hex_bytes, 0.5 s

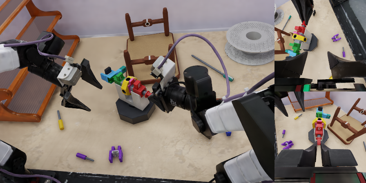R -46 577 515, -77 20 61, 61 -7 79, 12. L -223 549 510, 80 55 -24, -42 23 -88, 77. Camera 701, -12 73 68, 99 16 0

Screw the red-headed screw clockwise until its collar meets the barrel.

8078108108F0808C8BFFF80080080080080080020E
